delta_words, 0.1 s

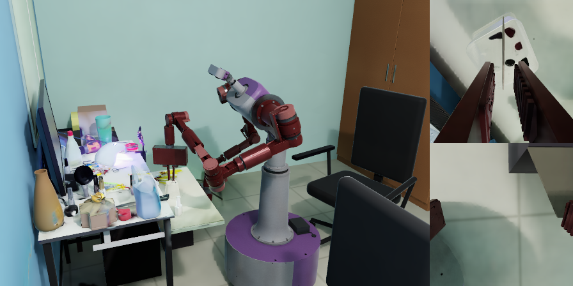R -82 1289 2225, -15 99 -2, -30 -2 95, 92. L -213 793 1681, 0 100 0, 99 0 -13, 13. Base. Camera 801, 0 34 94, 100 0 0

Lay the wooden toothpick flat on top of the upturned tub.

R right 0 tipaway 0 L up 17 near 2 tipaway 1 open 9 B500500500
